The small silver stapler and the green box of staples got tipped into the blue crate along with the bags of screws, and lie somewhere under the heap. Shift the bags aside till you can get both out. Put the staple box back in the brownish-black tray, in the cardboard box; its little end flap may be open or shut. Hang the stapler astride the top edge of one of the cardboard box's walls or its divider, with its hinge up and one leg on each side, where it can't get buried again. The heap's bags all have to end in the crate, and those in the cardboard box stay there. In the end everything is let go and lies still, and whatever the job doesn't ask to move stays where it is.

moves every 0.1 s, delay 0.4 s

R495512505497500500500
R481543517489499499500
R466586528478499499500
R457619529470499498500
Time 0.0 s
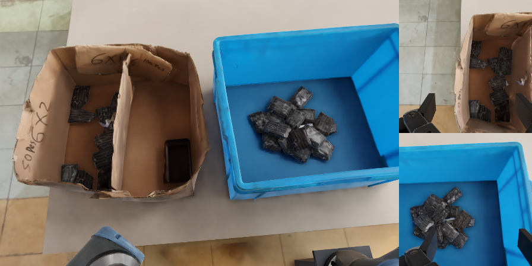C568 R614606326497587548600500507087 L409606309494588548600503508088

R459631518467500498500
R468617505471501497500
R480582498480501498500
R492538497491501499500
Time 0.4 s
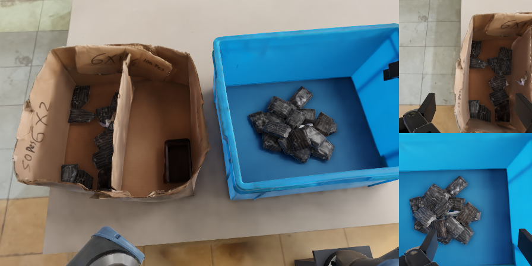C568 R607625333498594533600500508087 L409606309494588548600503508088

R498510499
hold
hold
hold
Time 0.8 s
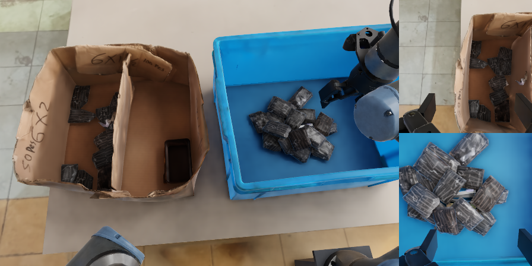C568 R596662335500600501600500507087 L409606309494588548600503508088

R494507497499499498500
R481525490499496493500
R467544480500491486500
R461554473502488482500
R465549473504488483500
R477535481504492488500
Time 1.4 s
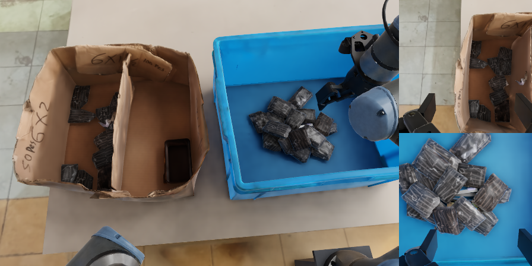C568 R595665335501600500600499508087 L409606309494588548600503508088

R489517491503496495500
R497504498
hold
hold
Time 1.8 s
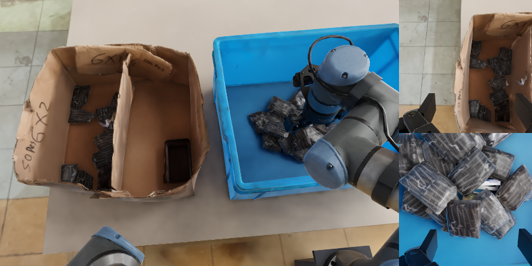C568 R583682326521598504596479520087 L409606309494588548600503508088

hold
hold
R500505499499500501487
R501510499499500502487
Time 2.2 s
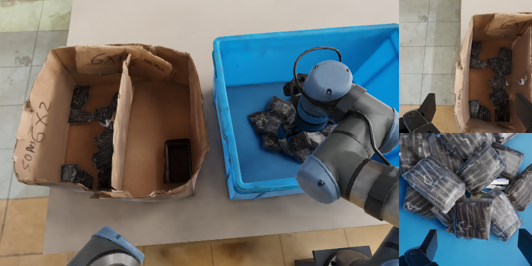C568 R581684325523597506595476522087 L409606309494588548600503508088

R502514499499500502474
R503514499500500502487
R502513499500500501488
R503513500
R502512501
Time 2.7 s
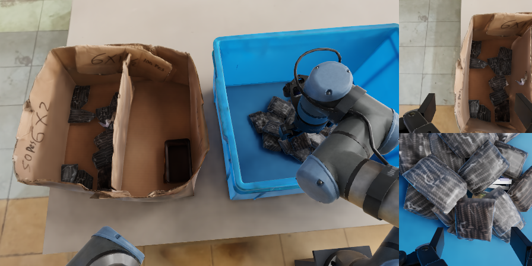C568 R581686324522597505595478522074 L409606309494588548600503508088

R503512501
R502511500
R503510500
R502507500
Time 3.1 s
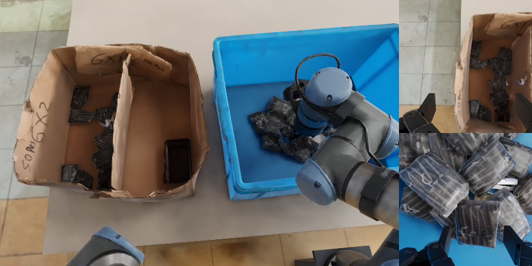C568 R582691324520598505595479522061 L409606309494588548600503508088

R502504501500500500460
R501502501500500500460
R501501500500500500460
R499501499499500500460
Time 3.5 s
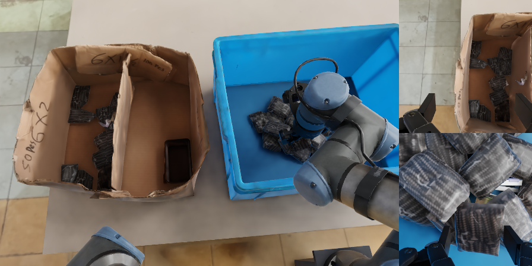C568 R583695324520598505595479522061 L409606309494588548600503508088

R500501499499500500460
R500501499499500500460
hold
hold
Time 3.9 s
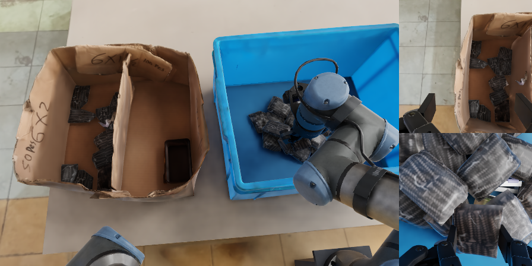C568 R583695325520598505595479522046 L409606309494588548600503508088

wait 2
R500495500
R500489500
R500483500
R499482500
R499484501
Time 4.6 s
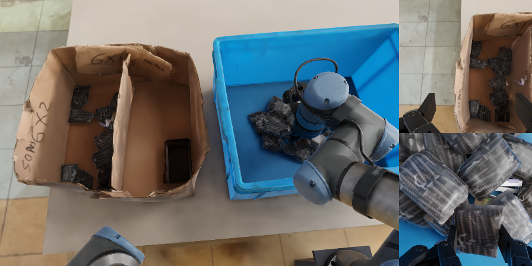C568 R583695324520598505595479522046 L409606309494588548600503508088

R499490501
R500496501
hold
hold
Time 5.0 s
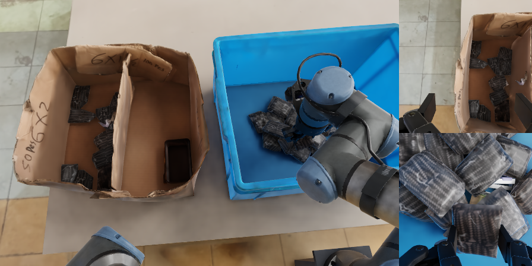C568 R583690324521598504595479522046 L409606309494588548600503508088

hold
R506500500
R522502498498500503490
R544504494497500506490
R562506489496501509490
R569507483497501510490
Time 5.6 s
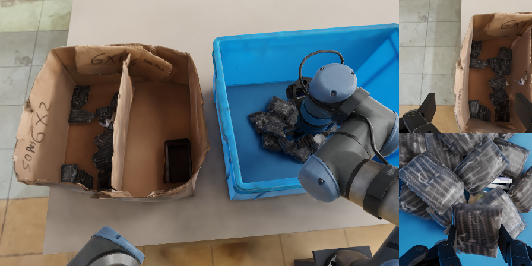C568 R583688324520598505595479522046 L409606309494588548600503508088

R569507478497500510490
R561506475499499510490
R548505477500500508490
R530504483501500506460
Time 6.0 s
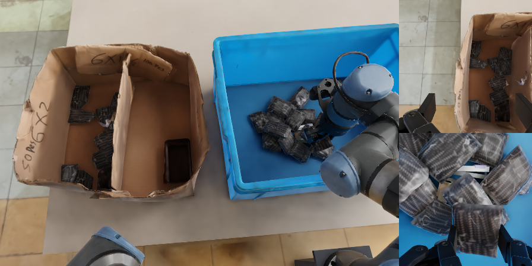C568 R599689322513599501597487522046 L409606309494588548600503508088

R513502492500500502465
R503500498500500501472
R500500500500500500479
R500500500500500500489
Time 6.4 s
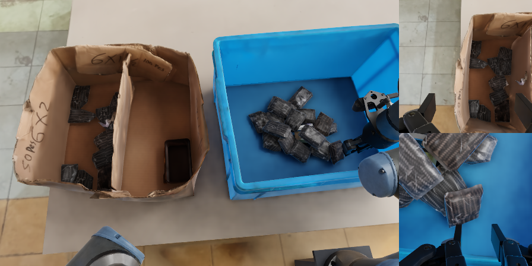C568 R619691313501600500597499523031 L409606309494588548600503508088

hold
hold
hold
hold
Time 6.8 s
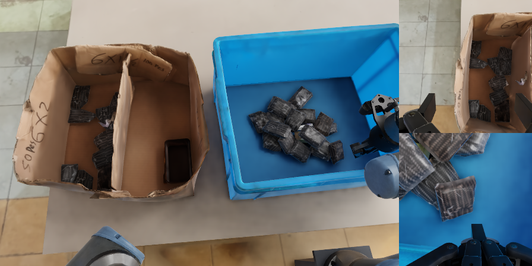C568 R621691312500600500597500523000 L409606309494588548600503508088

R498500503499500503522
R496500505499500506522
R495499507498500509521
R495499506499500508508
R496499506499500507523
R496500505499500505522
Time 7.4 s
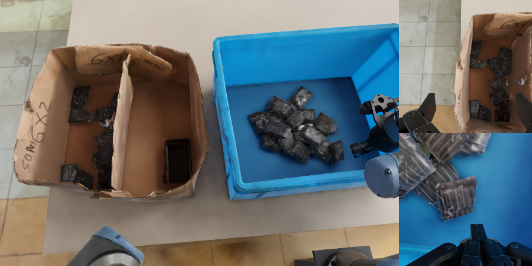C568 R621692312498600499597502523008 L409606309494588548600503508088

R496499505499500505521
R496499504499500505509
R497499504499500505500
R498500504499500504500
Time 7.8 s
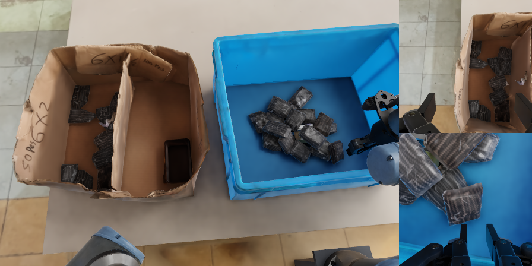C568 R619692314489599498597511523030 L409606309494588548600503508088

R499500503499500503500
R499500502499500503523
R498499503499500503523
R498499503499500503521
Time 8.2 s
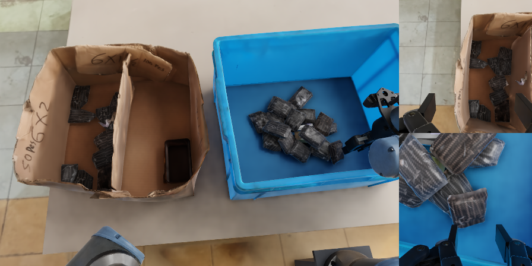C568 R618691316483598496596518522044 L409606309494588548600503508088

R498499503500500503509
R498499502
R498500503500500503500
R498500503
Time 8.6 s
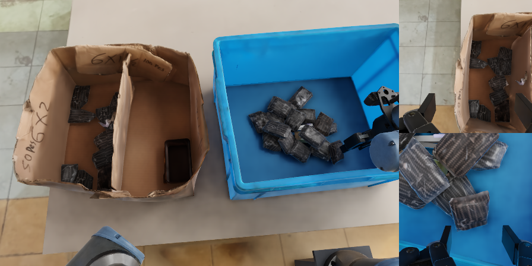C568 R617691316479598495595522522063 L409606309494588548600503508088

R499500503499500503500
R498499503499500503500
R498499503499500504500
R498499503
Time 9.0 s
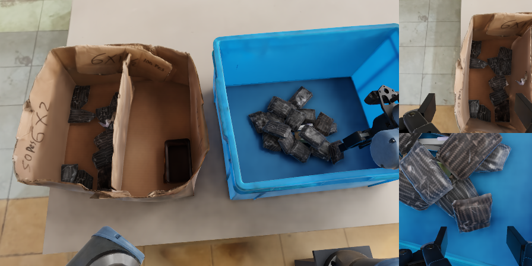C568 R617691317476597495594525522067 L409606309494588548600503508088

hold
hold
hold
hold
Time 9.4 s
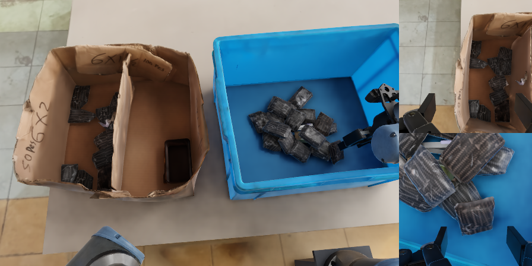C568 R616691318472596494593529521067 L409606309494588548600503508088

R499506501
R498512502
R496517502
R496517501
R496515501
R497513500
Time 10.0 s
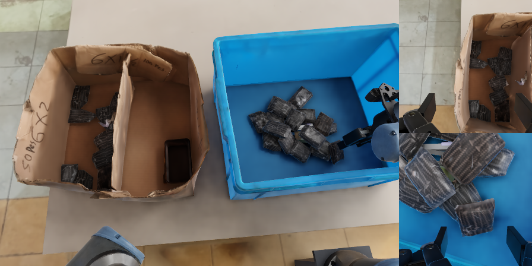C568 R616692319472596494593529522067 L409606309494588548600503508088

R496512499
R496512498
R496511499
R497511499
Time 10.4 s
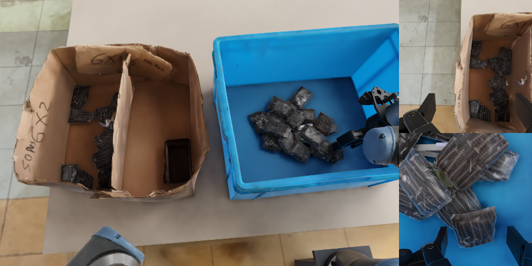C568 R614698319472596494593529522067 L409606309494588548600503508088

R497511499
R498508498500500500460
R498504498500500500460
R499501499500500500460
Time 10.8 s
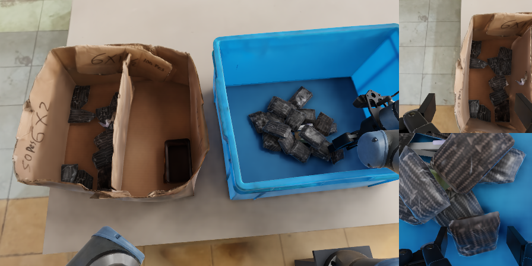C568 R613701319472596494593529522067 L409606309494588548600503508088

R500500499500500500460
R500500499500500500460
R500500499500500500460
R500500499500500500460
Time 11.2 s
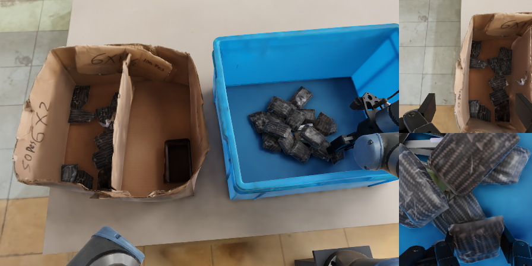C568 R613704319472596494593529522050 L409606309494588548600503508088

hold
hold
hold
hold
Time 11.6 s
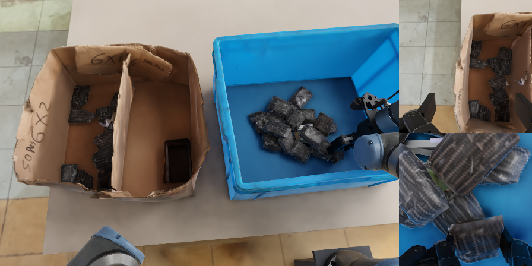C568 R613704319472596494593529522048 L409606309494588548600503508088

R500494500
R500488500
R500483501
R499482502
R499487502
R499486502
R500486502
R500481503
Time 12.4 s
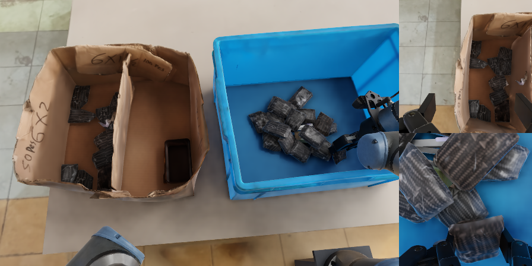C568 R613700318472596493593529522048 L409606309494588548600503508088

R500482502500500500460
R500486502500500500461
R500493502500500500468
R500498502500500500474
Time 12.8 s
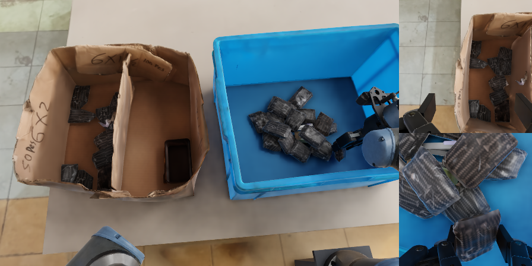C568 R612695318472596493593529522043 L409606309494588548600503508088

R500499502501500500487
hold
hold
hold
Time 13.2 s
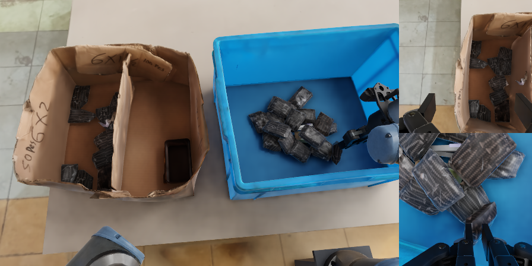C568 R612691319472596493593529521007 L409606309494588548600503508088

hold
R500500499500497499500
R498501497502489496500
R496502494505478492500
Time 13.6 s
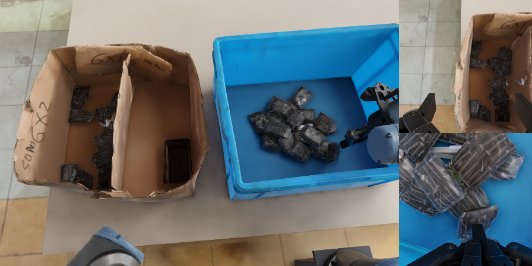C568 R612691319472596494593529522001 L409606309494588548600503508088

R495503492508468489500
R495503491509460486500
R496502493509455484500
R496500496509452483500
R497498499508452483500
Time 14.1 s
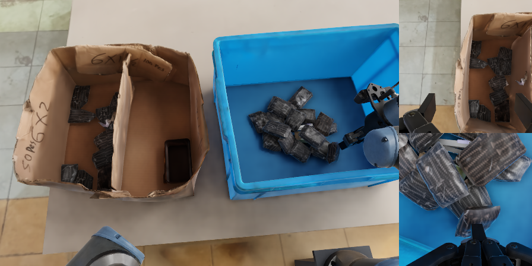C568 R612692317481598493588520543001 L409606309494588548600503508088

R496496501507455483500
R497494503506461485500
R497495503505470488500
R498496503503481493500
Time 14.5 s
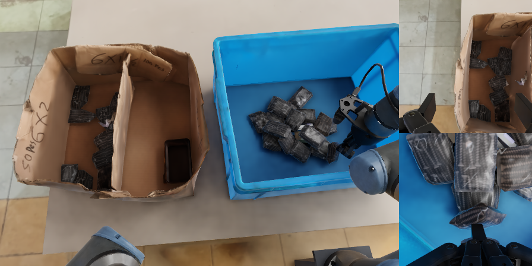C568 R610692316504600500551498586001 L409606309494588548600503508088

R499499501501492497500
hold
hold
hold
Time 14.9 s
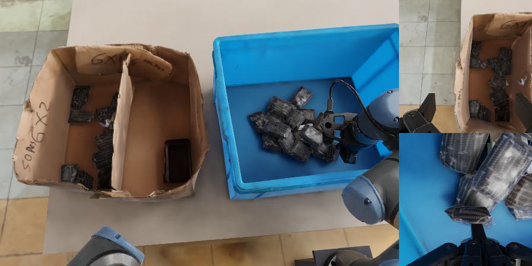C568 R609690317517598510514487598001 L409606309494588548600503508088

hold
R499502499500500500521
R499504499500500500521
R499506498500500500540
R499507498499500500528
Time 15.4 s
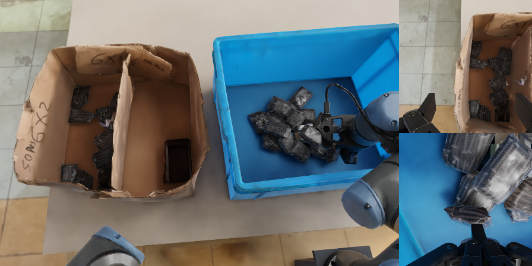C568 R609690317518598511510487599001 L409606309494588548600503508088

R499507498499500500540
R498506498499500500533
R499506498500500500540
R499506498499500500529
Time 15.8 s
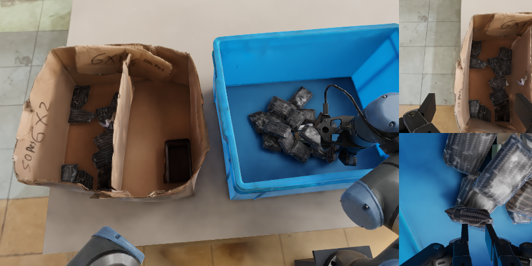C568 R609691317518598511510487599026 L409606309494588548600503508088

R501510499500500500519
R502514501500500500507
R503516502
R503516502
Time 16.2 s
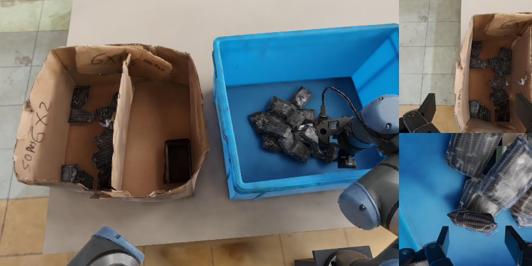C568 R608693316518598510510488599070 L409606309494588548600503508088

R503514501
R502510500
R502508500
R502509500
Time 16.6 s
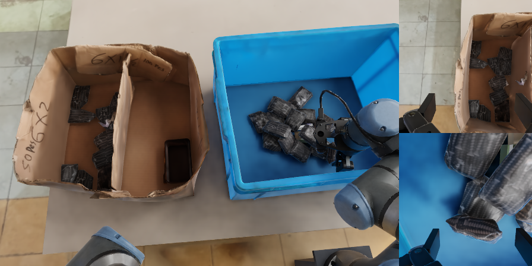C568 R609698316518598510510488599083 L409606309494588548600503508088

R502508500
R502507500
R502506501
R502507501
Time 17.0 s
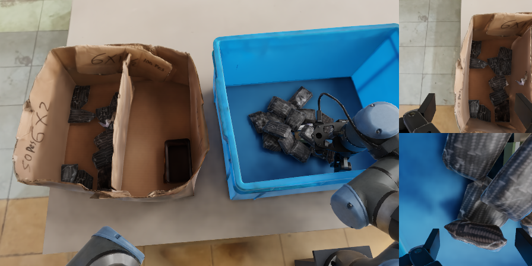C568 R609701317518598510510488599083 L409606309494588548600503508088

R502505500500500500460
R501502499500500500460
R501501499500500500460
R500500499499500500460
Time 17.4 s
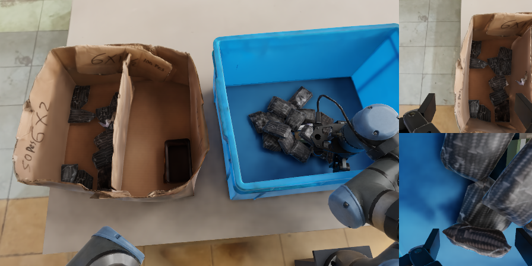C568 R610704317518598510510488599083 L409606309494588548600503508088

R500501498499500500460
R500501498499500500460
R500501498499500500460
R501501498
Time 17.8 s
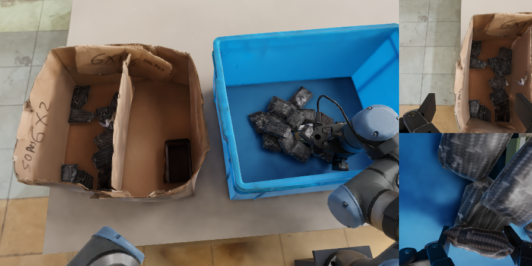C568 R610705317518598511510487599061 L409606309494588548600503508088

R501501498
R501502499
R500501499
R502495499
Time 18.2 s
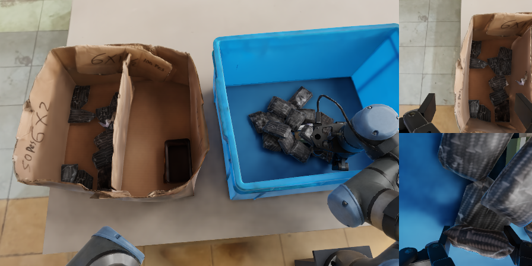C568 R610704317518598510510488599061 L409606309494588548600503508088

R503489499
R504485500
R503484502
R503488502
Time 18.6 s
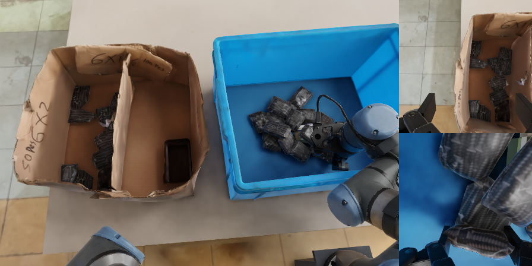C568 R610704317518598510510488599060 L409606309494588548600503508088

R501493501
hold
hold
hold
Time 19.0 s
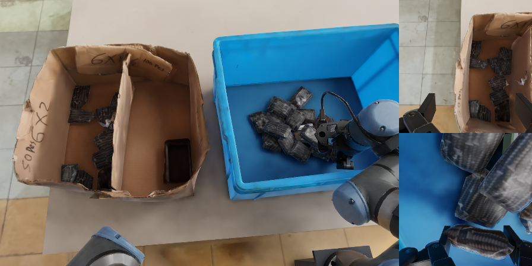C568 R612700317518598509510489599060 L409606309494588548600503508088

hold
R505501502499503498490
R517503505495511493490
R532506508490521487490
R542506508486527483490
R542506506487526483490
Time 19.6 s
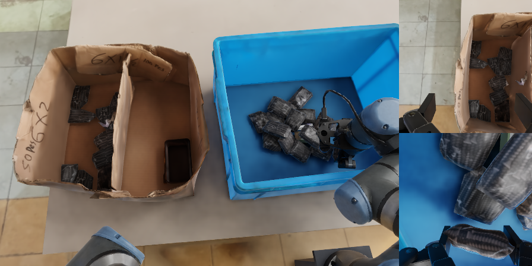C568 R612699317518598509510489599060 L409606309494588548600503508088

R531504504490518487490
R515503502495508494490
R505501500498502498490
hold
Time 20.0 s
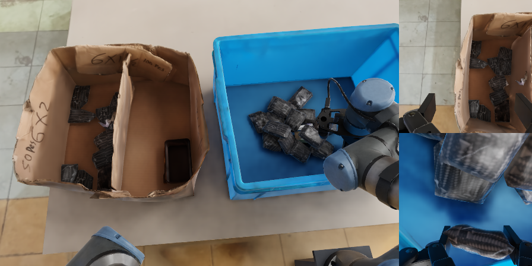C568 R623700319533594491533497594060 L409606309494588548600503508088

hold
hold
hold
R500506500
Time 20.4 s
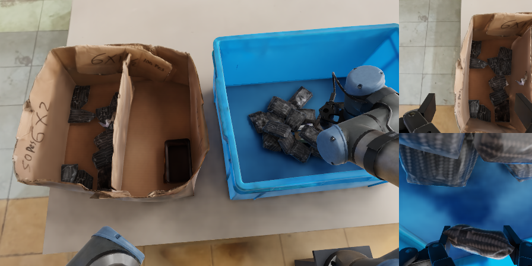C568 R628701320539590481543500590060 L409606309494588548600503508088

R500512500
R500513500
R500508500500500500522
R500503500500500500522
R500500500500500500522
R500498499500500500515
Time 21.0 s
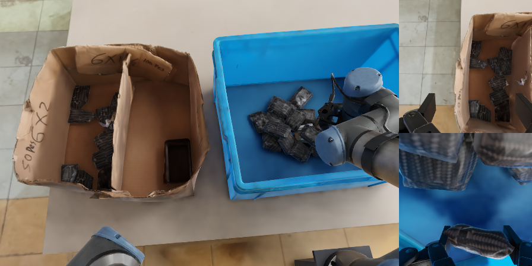C568 R629704320539590481544500590060 L409606309494588548600503508088

R499492500501500502500
R498487501503500505500
R497484502503500507500
R497484502503500507500
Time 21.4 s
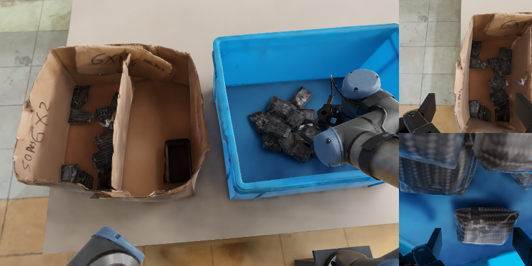C568 R629705320539590481544500590080 L409606309494588548600503508088

R497489501502500504500
R497488501502500504500
R497487501502500504500
R497484501503500506500
